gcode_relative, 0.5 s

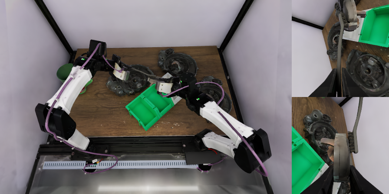R 296 -105 232, 69 61 -40, 62 -21 76, 22. L 357 53 284, 24 -79 -56, -57 35 -74, 6. Camera -141 -13 916, 46 -1 -89, -6 -100 -2

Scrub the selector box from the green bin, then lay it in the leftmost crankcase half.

T1 G91 G1 X-0.1 Y0.2 Z-0.1 A0.0 B0.0 C0.0 S0.0
T2 G91 G1 X-1.0 Y-24.2 Z-0.6 A-0.3 B-0.2 C-2.5 S0.0
